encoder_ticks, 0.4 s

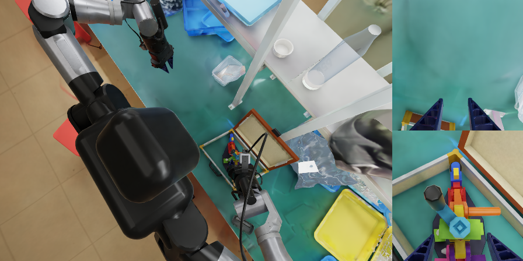R joints -69 -93 95 -134 -46 20 -62, 315 -176 156, 37 51 -78, 81 -58 1, 56. L joints -31 111 -38 -112 116 60 -32, 299 371 240, 5 -16 -99, 95 33 0, 28. Camera 118 -109 1044, 13 19 -97, 81 -58 0
1262,994,3131,529,1525,2274,1346,56,1698,3316,1612,776,3369,2729,1678,28

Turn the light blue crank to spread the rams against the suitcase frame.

1076,1067,3138,529,1253,2512,1258,30,1698,3316,1612,776,3369,2729,1678,29
